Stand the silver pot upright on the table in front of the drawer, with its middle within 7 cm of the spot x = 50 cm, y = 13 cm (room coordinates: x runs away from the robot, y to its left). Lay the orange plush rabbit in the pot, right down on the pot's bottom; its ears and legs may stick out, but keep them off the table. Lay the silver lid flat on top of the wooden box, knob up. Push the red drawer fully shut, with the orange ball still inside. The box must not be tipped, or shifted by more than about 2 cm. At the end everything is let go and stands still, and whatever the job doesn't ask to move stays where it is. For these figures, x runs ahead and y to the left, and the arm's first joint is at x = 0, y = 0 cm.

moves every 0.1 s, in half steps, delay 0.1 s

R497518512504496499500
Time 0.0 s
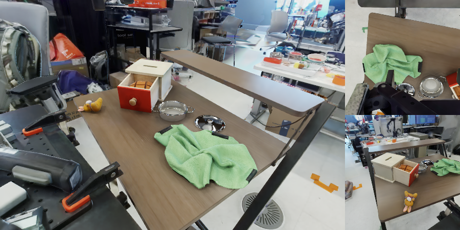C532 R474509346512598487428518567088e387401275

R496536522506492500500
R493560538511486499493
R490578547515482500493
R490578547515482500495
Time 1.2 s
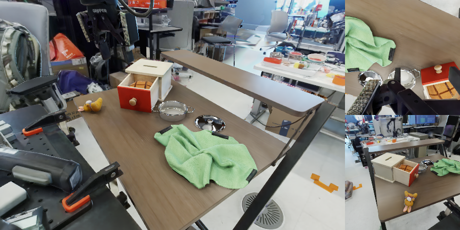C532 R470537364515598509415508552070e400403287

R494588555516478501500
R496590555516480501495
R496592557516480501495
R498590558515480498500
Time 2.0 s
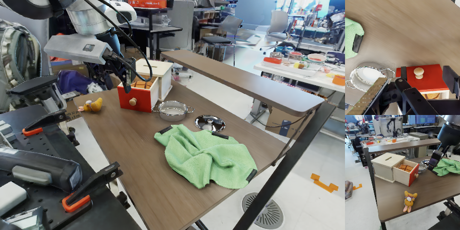C532 R465561377512596527406502534055e420413304

R518558545513488500500
R517548540513490500500
R517540534511490499500
R517532528509490498500
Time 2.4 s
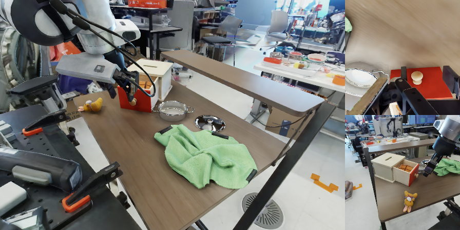C532 R465570381510594532405501530055e430420308

R515528527509492498500
R514524525509492498500
R514522525509492498500
R514522523509492498500
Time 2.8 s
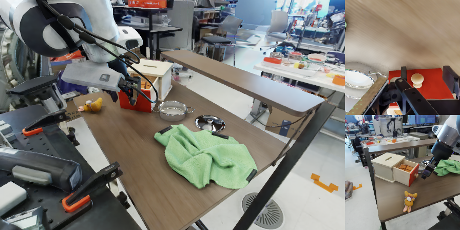C532 R466573383510593534404500527056e434424309

R513518520507492498500
R511514518505494497500
R512508516505496497500
R510504515
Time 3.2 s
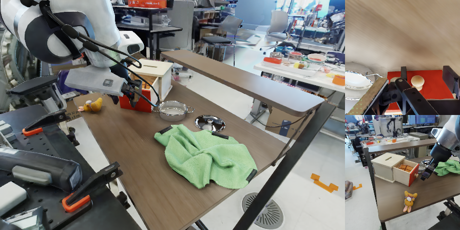C532 R466575384509593536403500525056e437426309

R510504515
R511504514
R509504511
R506504508
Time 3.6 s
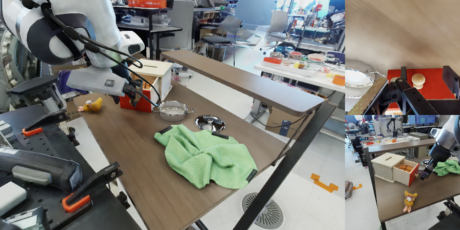C532 R467575385510592537403500524056e438427309

R503502503
hold
hold
hold
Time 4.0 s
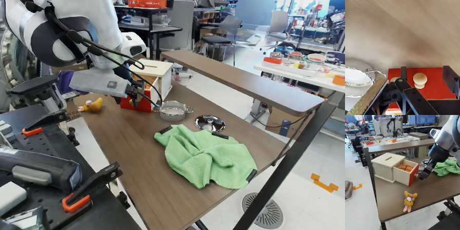C532 R468576386510592538403500524056e439428309

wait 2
R504504514
R510510530
R515514548499502502500
R517518561
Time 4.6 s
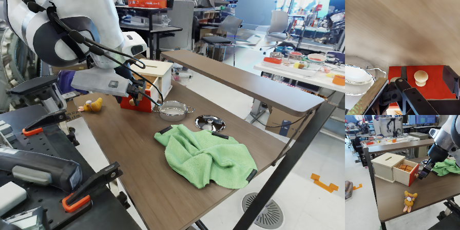C532 R469576388510592539403500524056e439429310

R518516572
R521514577495504503500
R522508581495506503500
R523502586495506503500
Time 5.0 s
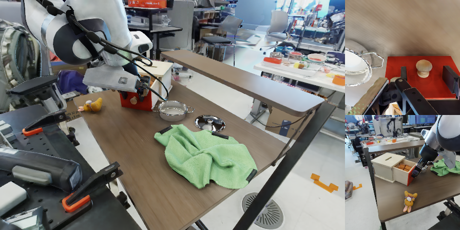C532 R471577397509591540402500522056e440432314

R517502563495508503500
R516502559497508503500
R514504552497508503500
R513504550497506503500
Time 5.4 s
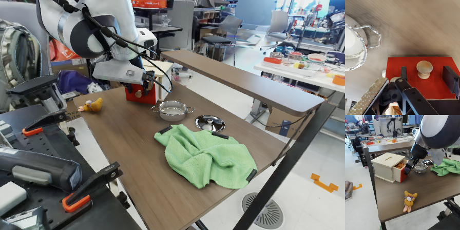C532 R474576407510591540402501522056e438434319

R510504538495506503500
R508502536495506503500
R507502533495508503500
R506500531497508503500
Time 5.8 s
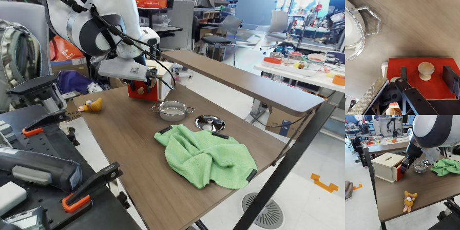C532 R475576412510591539402501522056e437436322

R506500531497508503500
R504500528497506503500
R505500526497506503500
R505500526497506503500
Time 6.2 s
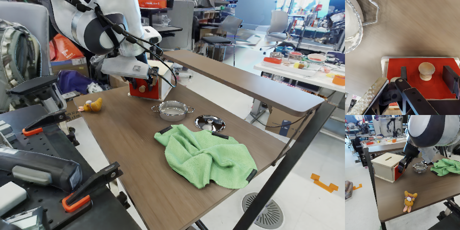C532 R476576416510591539402501522056e437437323

R502500521497506503500
R501500517497508503500
R499502512495508503500
R497502510495506503500
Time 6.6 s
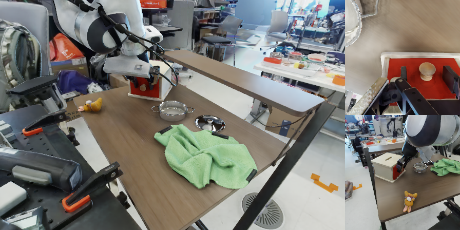C532 R477576418510591540403501522056e437438324

R498500508495506503500
R498500508497506503500
R498498508497506503500
R498498506
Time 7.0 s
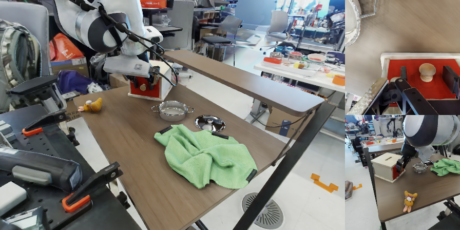C532 R477576418510592538403501524056e436439325

R499496504
hold
hold
hold
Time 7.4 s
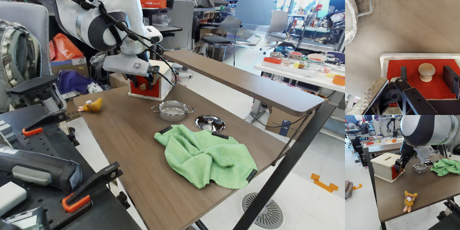C532 R477576419510592537403500525056e435438326

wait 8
R496482484
R492468471
R490440443
R484418418
R505426412490508505493
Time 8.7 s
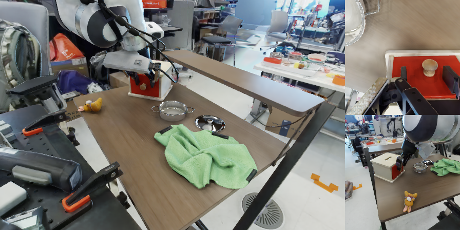C532 R478572417511592538404500526056e434435324

R528442410480516511493
R522466433481514509495
R534490447483514510500
R544512457483514508500
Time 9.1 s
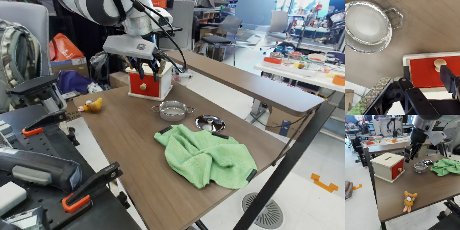C532 R484563406510595531406499533048e432427317

R560526459483516508500
R574532461485514508500
R581538465488512507500
R582544470488510507500
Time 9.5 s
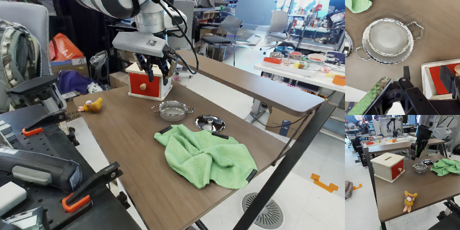C532 R493563398508597523409498541048e432426316

R584548468490512507495
R586550469488512507495
R588550470488512507495
R588552470488512507500
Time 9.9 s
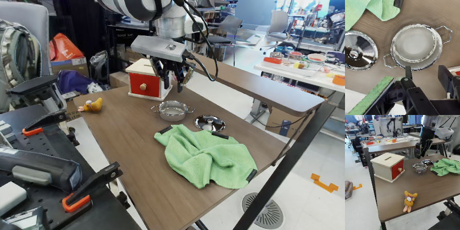C532 R505566392507598517412498547044e437431316

R590552470486512506500
R590552470485514508500
R593556469483514508495
R593558469484514506495
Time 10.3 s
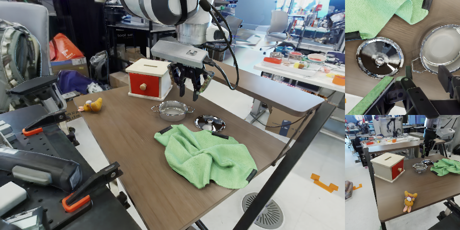C532 R517569386504599511416497554043e442437317

R589558472484512506500
R568552480487508502500
R556558487489506503500
R543560490491504502500
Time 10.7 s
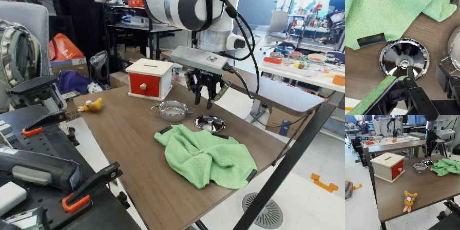C532 R528574382501600505419498559038e447445319

R536562490491504502500
R532558489492504500500
R530552490492502500500
R523546492492500500500
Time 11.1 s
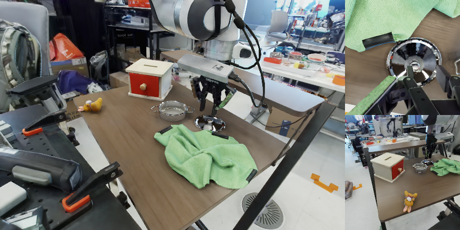C532 R531579381499600503421498561038e449451320

R518544495494500498500
R514542494
R510544493
R510542493
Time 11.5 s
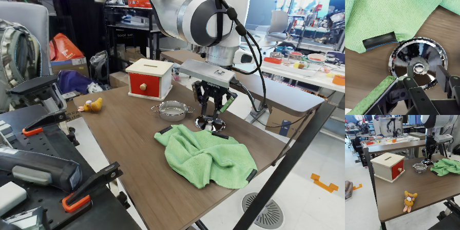C532 R532582380499600502422498562038e450454321

R512538493
R514532496
R514528496
R514524496
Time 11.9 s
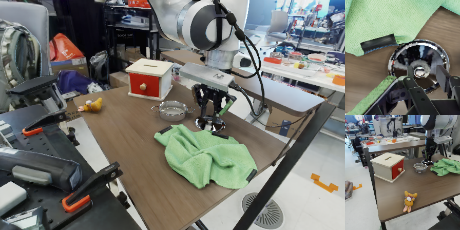C532 R532584380499600502422498562038e451456321

R512524493
R512524493
R510522495
R508516500
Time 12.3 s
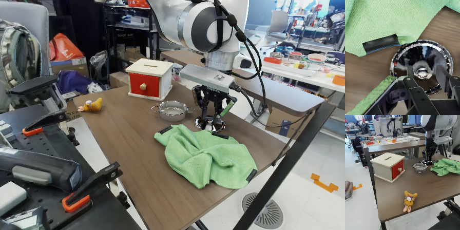C532 R533586380499600500421499562038e451457321

R505508504
R503502505
R501498504
hold
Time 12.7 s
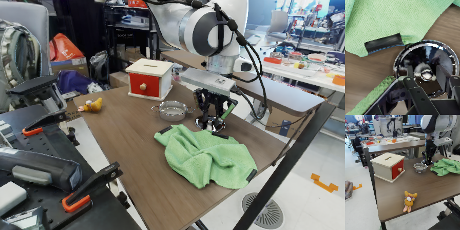C532 R534587379500600500421500562038e452459321

R498498501
hold
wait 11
R498498499499500502461
R498500499499500502461
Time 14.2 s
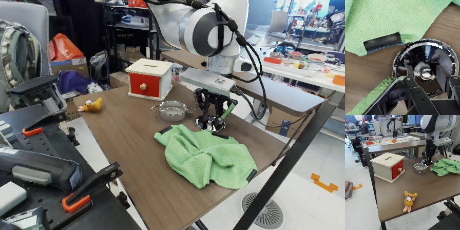C532 R534587380500600500421500562037e452459321

R498500499499500502465
R497500497499500502474
R497502495498500501482
R497502497498500501483
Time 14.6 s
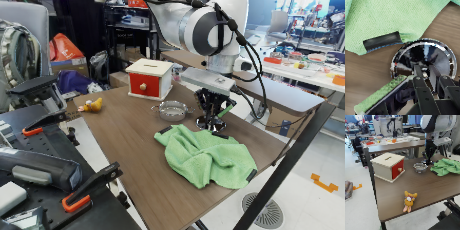C532 R534587380500600500421500562017e452458321

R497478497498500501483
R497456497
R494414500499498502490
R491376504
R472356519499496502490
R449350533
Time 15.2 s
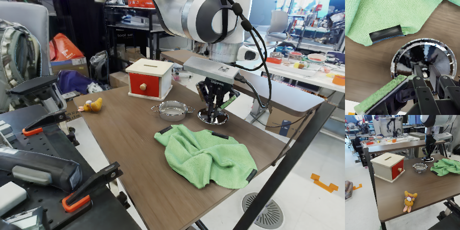C532 R536577381501600501421500561014e450454320

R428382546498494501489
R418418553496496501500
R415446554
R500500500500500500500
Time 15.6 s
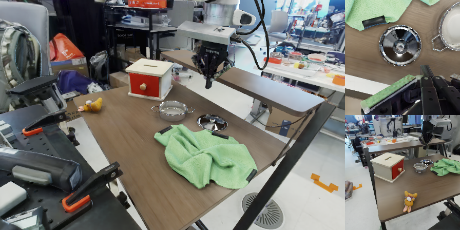C532 R529560390500600501419499559000e445444320

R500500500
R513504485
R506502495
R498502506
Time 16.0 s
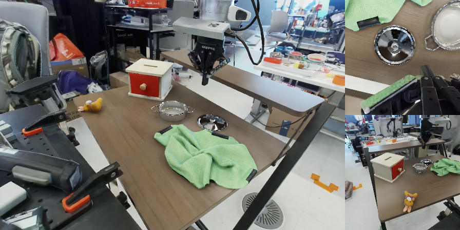C532 R528559390500600501420500560000e444442320

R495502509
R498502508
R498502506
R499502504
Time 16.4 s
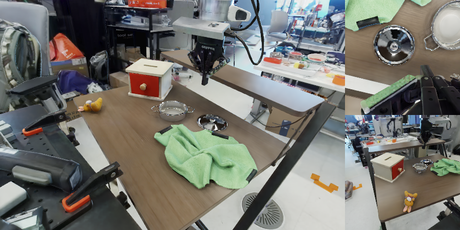C532 R527559391500600501420499560000e444442320

hold
hold
hold
hold
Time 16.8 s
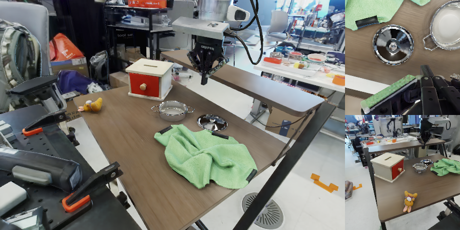C532 R527559391500600501420499559000e444442320

hold
R508516494500506500514
R515530486500512500507
R526554476500522500518
